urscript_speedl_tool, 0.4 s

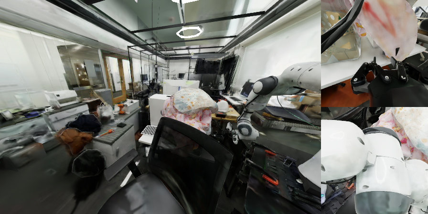R 584 616 824, -70 40 59, 65 2 76, 58. Camera 684, 0 35 94, 100 -1 0

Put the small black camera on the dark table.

speedl(in_tool([-0.001, -0.030, 0.114, -0.45, -0.01, 0.20]), a=5)
rq_move(218)
